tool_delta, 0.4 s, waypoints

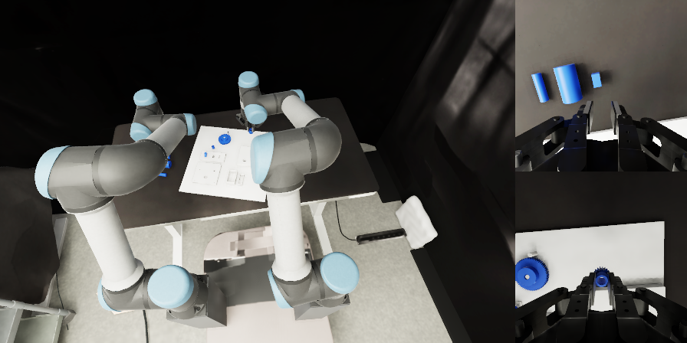R -55 971 851, -2 100 5, 97 3 -22, 14. L -426 983 763, 0 100 0, 35 0 94, 22. Camera 1076, -2 85 53, 100 2 0

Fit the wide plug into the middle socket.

R512380524502502504486 L525493528500500476499
